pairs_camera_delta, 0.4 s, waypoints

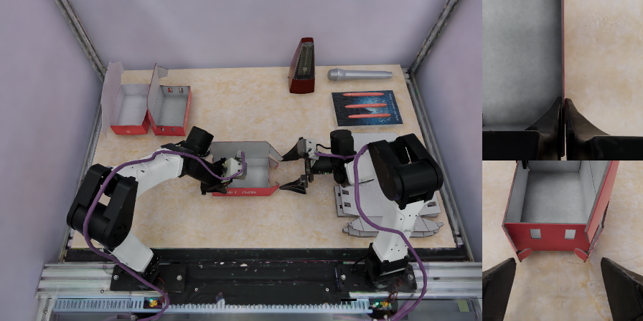R 128 36 1027, -98 7 19, 2 -90 44, 88. L -48 86 1005, 67 38 64, -1 86 -51, 2. Camera 969, -4 -49 -87

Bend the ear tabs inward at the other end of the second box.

R: position x=-11 y=+12 z=+12 rotation rx=-2.6 ry=+1.0 rz=-1.2 grip=+1 | L: position x=+0 y=+0 z=+0 grip=-2
